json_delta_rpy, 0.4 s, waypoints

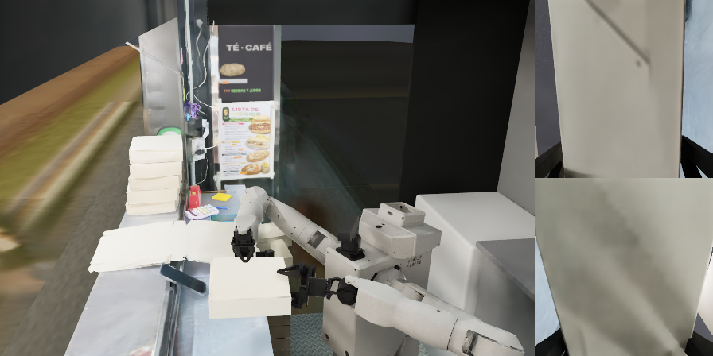R 502 -57 144, 45 89 0, 0 0 100, 62. L 449 71 142, 74 -67 1, 1 1 -100, 84. Base. Head -52 9. Camera 1193 1173 980, -50 -79 -34, -85 53 0

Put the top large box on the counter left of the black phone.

{"right": {"position": {"x": 0.1, "y": -0.1, "z": -0.2}, "rotation": {"roll": 0.0, "pitch": 0.1, "yaw": 0.0}, "grip": 0.64}, "left": {"position": {"x": 1.5, "y": 1.1, "z": -0.3}, "rotation": {"roll": -0.1, "pitch": 0.1, "yaw": 0.6}, "grip": 0.86}}
